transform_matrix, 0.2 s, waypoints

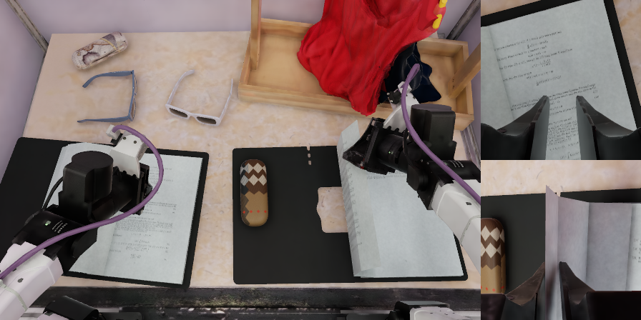R 340 -228 129, 63 39 -67, 3 -88 -48, 10. L 274 206 124, 71 -26 -66, -35 -94 0, 25. Camera 3 -17 841, 41 3 -91, 1 -100 -3
right matrix: 0.773 0.033 0.634 0.340 -0.279 -0.879 0.387 -0.228 0.570 -0.476 -0.670 0.129; gripper: 0.010
left matrix: 0.616 -0.352 0.705 0.274 -0.235 -0.936 -0.262 0.206 0.752 -0.004 -0.659 0.124; gripper: 0.025

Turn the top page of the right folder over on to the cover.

right matrix: 0.727 0.003 0.686 0.347 -0.309 -0.891 0.332 -0.219 0.613 -0.453 -0.647 0.129
left matrix: 0.615 -0.346 0.708 0.274 -0.229 -0.938 -0.260 0.206 0.754 -0.002 -0.656 0.124; gripper: 0.024
